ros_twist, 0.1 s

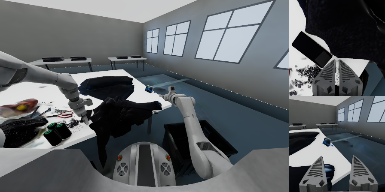R 512 -218 147, 91 2 -42, 3 -100 1, 118. L 252 498 16, 0 1 -100, -56 -83 -1, 13. Base. Camera -240 23 587, 86 -2 -51, -1 -100 2

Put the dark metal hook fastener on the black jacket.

right_twist: {linear: {x: 0.000, y: 0.000, z: 0.000}, angular: {x: 0.00, y: 0.00, z: 0.00}}
right_gripper: {position: 0.119}
left_twist: {linear: {x: -0.005, y: 0.002, z: -0.012}, angular: {x: -0.01, y: 0.03, z: 0.02}}
left_gripper: {position: 0.015}
cmd_vel: {linear: {x: 0.000, y: 0.000}, angular: {z: 0.00}}
